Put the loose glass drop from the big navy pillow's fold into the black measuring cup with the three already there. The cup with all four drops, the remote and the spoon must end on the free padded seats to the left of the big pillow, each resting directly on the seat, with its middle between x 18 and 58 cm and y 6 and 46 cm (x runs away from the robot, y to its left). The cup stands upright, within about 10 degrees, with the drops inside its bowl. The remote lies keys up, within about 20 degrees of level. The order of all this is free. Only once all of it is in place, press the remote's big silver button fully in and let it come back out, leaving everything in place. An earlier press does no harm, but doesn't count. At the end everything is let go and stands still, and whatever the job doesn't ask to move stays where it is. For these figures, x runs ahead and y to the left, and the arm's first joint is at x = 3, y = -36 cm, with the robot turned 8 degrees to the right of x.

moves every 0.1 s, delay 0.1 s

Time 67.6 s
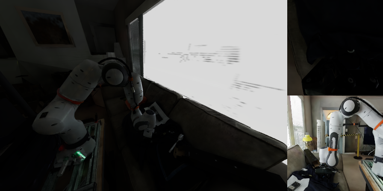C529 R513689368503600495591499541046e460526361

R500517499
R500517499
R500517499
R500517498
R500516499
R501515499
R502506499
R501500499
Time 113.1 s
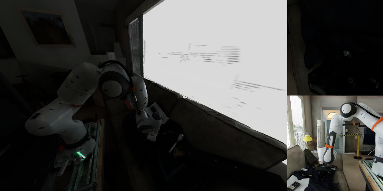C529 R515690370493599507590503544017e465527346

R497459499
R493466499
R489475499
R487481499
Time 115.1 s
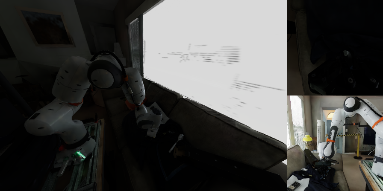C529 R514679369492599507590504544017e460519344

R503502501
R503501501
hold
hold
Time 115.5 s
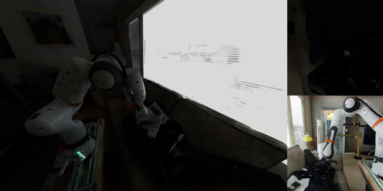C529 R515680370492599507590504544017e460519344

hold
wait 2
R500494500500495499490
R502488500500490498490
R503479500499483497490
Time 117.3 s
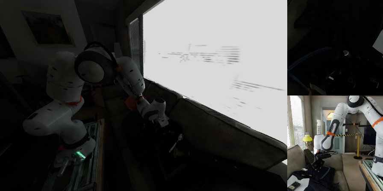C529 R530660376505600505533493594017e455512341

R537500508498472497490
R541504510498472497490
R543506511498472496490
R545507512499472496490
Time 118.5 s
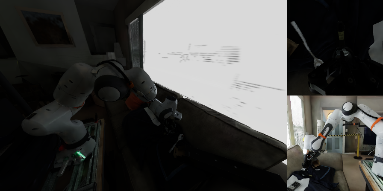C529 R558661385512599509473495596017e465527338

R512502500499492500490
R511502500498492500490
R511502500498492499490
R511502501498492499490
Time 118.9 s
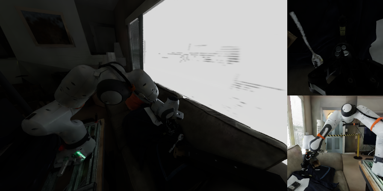C529 R561661386512599510468495594017e467529338

R510502500498493500490
R507502499498495500490
R505501498498496500490
R502501498498497500490
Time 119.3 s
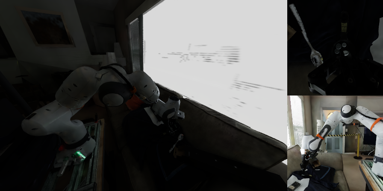C529 R563661387513599510463495593017e467531338

R501501497498497501490
R501500497499497501490
R501500497
R501500497
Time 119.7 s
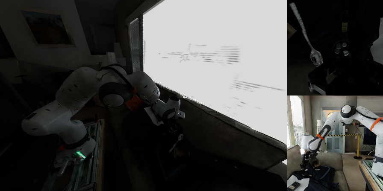C529 R563661387512599510462496592017e468532338

R501501498
hold
hold
hold
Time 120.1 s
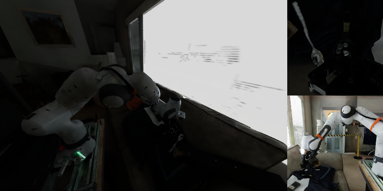C529 R563661386512599509461496592017e468532337

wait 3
R505507505
R509513509
R511516511
R510520511
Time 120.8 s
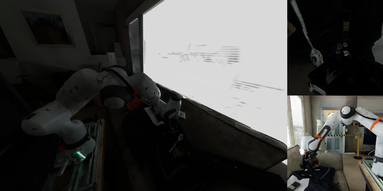C529 R565663388511599510461495592017e469534338

R509520509
R508519506
R507513503
R506511501
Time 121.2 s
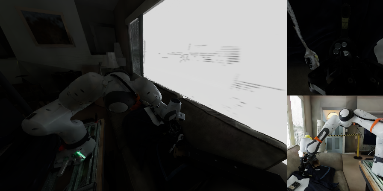C529 R566668390511599511461494592017e471539339

R506509500
R505510500
R505510500
R504511500
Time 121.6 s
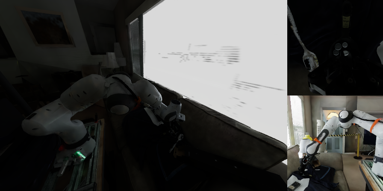C529 R566670390511599511461494592017e472542339

R504509500
R504506500
R504504500
R504502500
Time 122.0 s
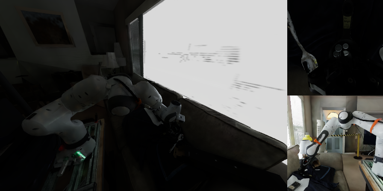C529 R567673390510599511461494592017e472543339

R504501500
R503501500
R502500501
hold
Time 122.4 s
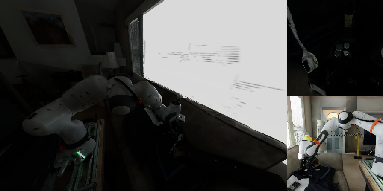C529 R567673390511599509460496592017e472544341

hold
hold
R500500500500502500514
R499500500500502500513
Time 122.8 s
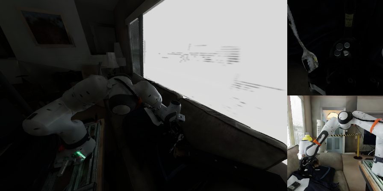C529 R568673390512599509460496592017e472544341

R499500501500502500513
R499500501500501500505
hold
hold
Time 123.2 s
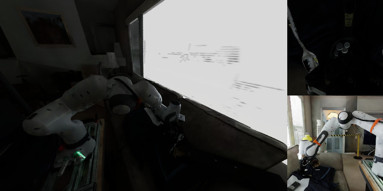C529 R568673390512599509461497592030e472544341

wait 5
R497484498
R495468497
R481467490500500500510
R468471485500500501510
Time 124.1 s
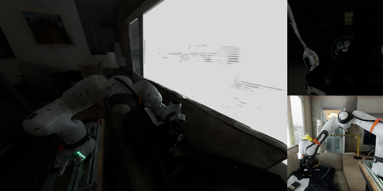C529 R569669390513599508461497592033e471541341

R459480482501500502507
R459487482
R463492485
R468495488
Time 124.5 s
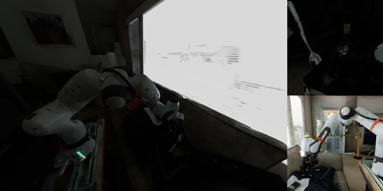C529 R562666386513599508462497592040e469534339

R472496492
R477497494
R480496494
R483496493
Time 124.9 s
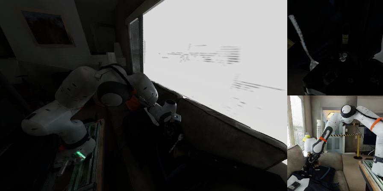C529 R555667384512599510462496592040e467530337

R484496492
R485496492
R487495493
R490494494
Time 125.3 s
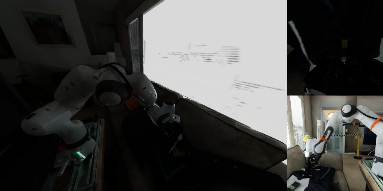C529 R552668383512599510462495592040e467529336

R492494495
R494493496
R494494496
R495494497
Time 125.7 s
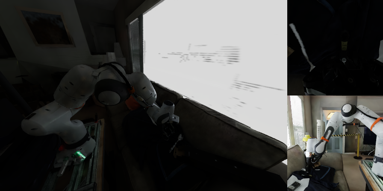C529 R551668382512599510462496592040e466528336

R496495498
R498497500
R499499502
R500501503
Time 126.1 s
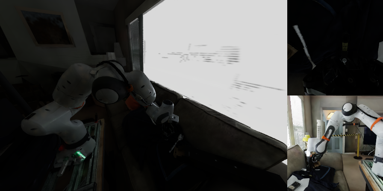C529 R550666381512599509461496592040e465527336

R501501502
R501502501
R501502501
R501502501
R501502501
R501502501
R501502501
R501502501
R502508501
R503514501500501500500
R504517501
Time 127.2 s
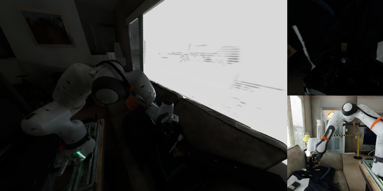C529 R550667382511599509462496592040e465527335

R506516501
R509515501
R510513500
R510513500
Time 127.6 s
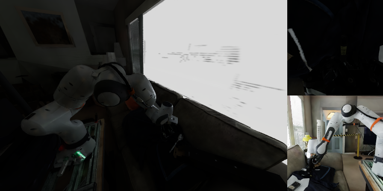C529 R549671382511599510462495592040e467529335

R510513501
R510513501
R510510501
R509507501
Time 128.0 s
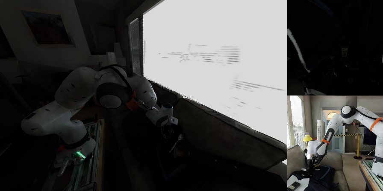C529 R549674383511599510462494592040e468531335

R509505500
R508503500
R508503500
R508503500
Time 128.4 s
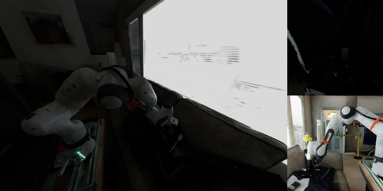C529 R550674383511599510462495592040e468532336

R507503500
R505502500
R502501500
hold
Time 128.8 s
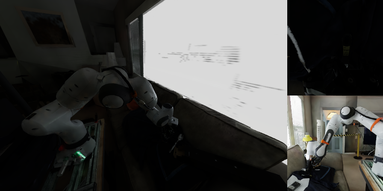C529 R552675383512599509462496592040e468533337

hold
hold
hold
R499499500500501501460
R499499500500501501460
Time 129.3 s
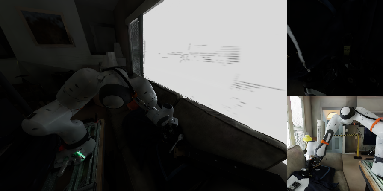C529 R552675383512599509462496593039e469533337

R499499500500501501463
R499500500500500501473
R499500500500500501482
R499500500500500501483
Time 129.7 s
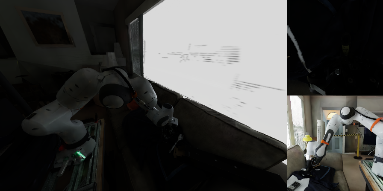C529 R552675383512599509463496593018e469533337

R499500500500500501483
hold
hold
hold
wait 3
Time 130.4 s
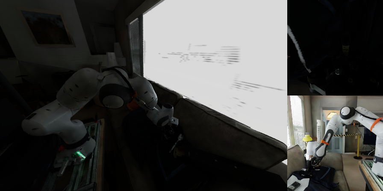C529 R552675382512599508463496593018e469533337

hold
hold
R497488500
R496476499
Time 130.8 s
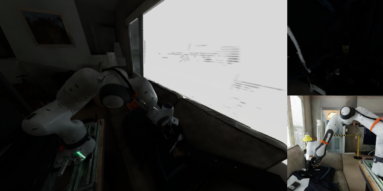C529 R552675383511599509463496593018e468532337

R490464501
R484453501
R482460499
R482471496
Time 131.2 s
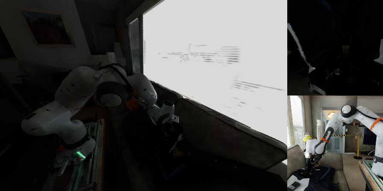C529 R552667385511599510464495593018e466529336

R485483494
R487491494
R490495495
R494497497
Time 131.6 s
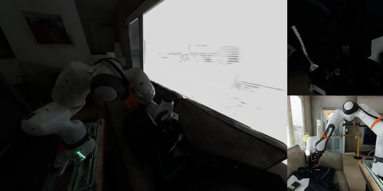C529 R548663383511599509463496593018e463524336

R498498500
R502499501
R503500502
R504501502
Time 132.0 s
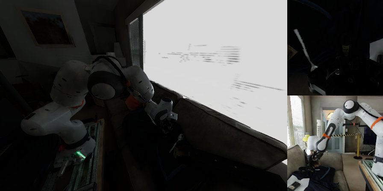C529 R547662383510599508463496593018e463522336

R503501502
R503502501
R502502501
R502502501
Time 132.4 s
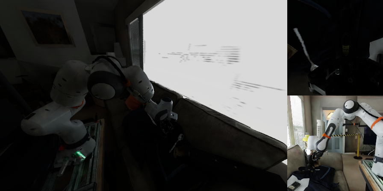C529 R547662383511599509463496593018e462522336

R502502501
R501502500
R489497507500497500490
R477491514499494500490
R477491514499494500490
R469484517498492500490
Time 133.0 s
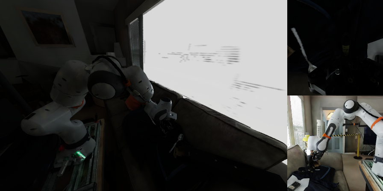C529 R544662386511599510459495591017e462521336

R465479517497491500490
R459475518497490499490
R466478513497492499490
R464479513496491499490
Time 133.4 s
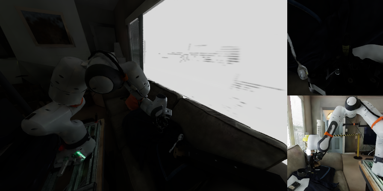C529 R535658393509599510452495588017e458517339

R462481513496491499490
R458481516496490499490
R464484513497491499490
R463485513497491499490
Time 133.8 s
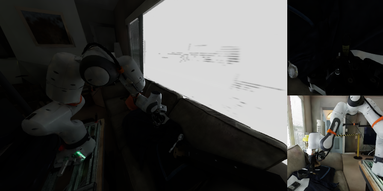C529 R525655399508599509445496583017e454511341

R462486514496490498490
R459487516496489498490
R466489513497491498490
R465489514497490498490
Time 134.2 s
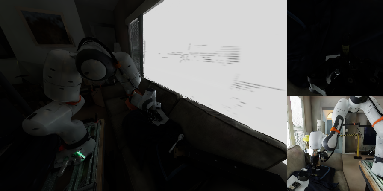C529 R514653405507599508437498578017e450508344

R464491515496489498490
R460492517496488498490
R467492514496490498490
R466493515497490498490
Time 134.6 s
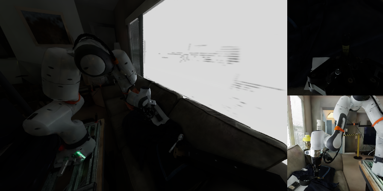C529 R503652411505600507429499570017e446505347

R466493516497490498490
R462494518496489498490
R469494515497491498490
R467495516497491497490
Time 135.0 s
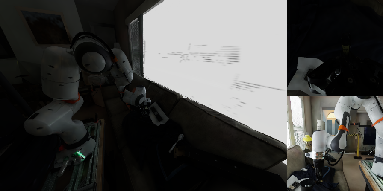C529 R494652416504600506423499563017e444504349

R466495516497491497490
R462496518497490497490
R469495515497493497490
R469495516497493497490
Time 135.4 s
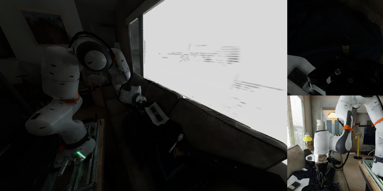C529 R483653422503600505416500555017e442503353

R468495517497492497490
R464496519497490497490
R470496515497492497490
R470497515497492497490
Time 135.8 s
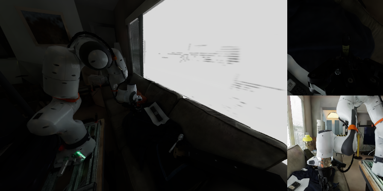C529 R473654428503600504411501546017e440502357

R469499516496492497490
R465500518496491497490
R471500515496493497490
R470503516496492498490
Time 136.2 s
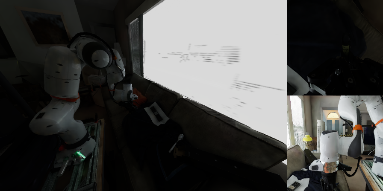C529 R461654435503600503407502536017e438503361

R470507517496491498490
R466510519496490498490
R473509517496493498490
R473512520496493498490
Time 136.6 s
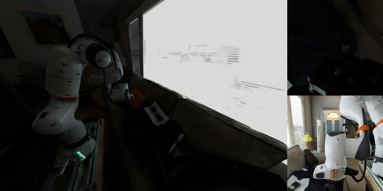C529 R450656440503600501404502526017e436503366

R474514522497493498490
R471517526497492498490
R478515522497494498490
R478518522497494498490
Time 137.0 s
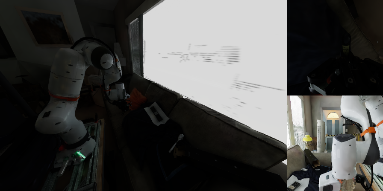C529 R439660445502600500402502517017e436506372

R478520523497493497490
R474523525497492497490
R480520522497494497490
R479522523497494497490
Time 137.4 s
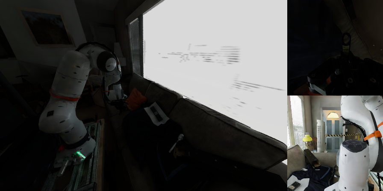C529 R431664449502600498400502510017e436510377

R479524524497494497490
R476527526498493497490
R481523522498494497490
R480525523498494497490
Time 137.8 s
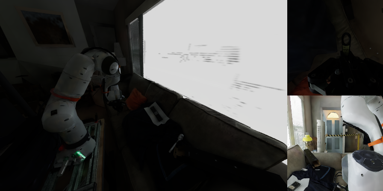C529 R421670455502600496400502500017e435516386

R479526524498493497490
R476528527498493497490
R481524523498494497490
R481528524498493497490
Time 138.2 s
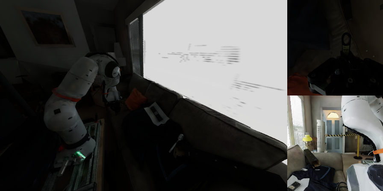C529 R412677460501600495400501492017e434523393

R482531524498492497490
R480536525498490497490
R485531522498492497490
R489537519499494497490
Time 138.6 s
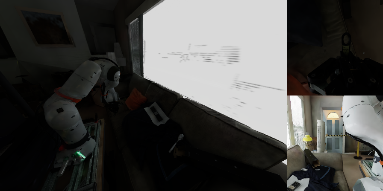C529 R405683464502600493401501485017e432530399

R494542518500497497490
R496548517500498496490
R498540515500499497490
R499541514501500497490
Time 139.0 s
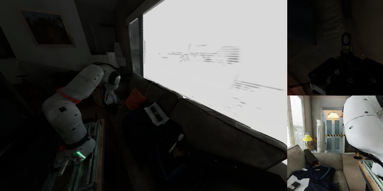C529 R401693467502600492402501481017e430538404

R501539512502501497490
R504537511502502497490
R504530511502502498490
R503526511502502498490
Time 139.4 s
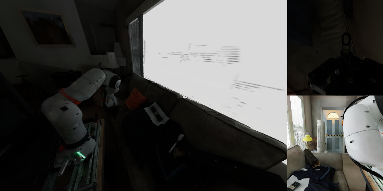C529 R401704467503599490402501480017e428548408

R503522511503501498490
R503518511503501498490
R502516510503501498490
R502515509502502498490
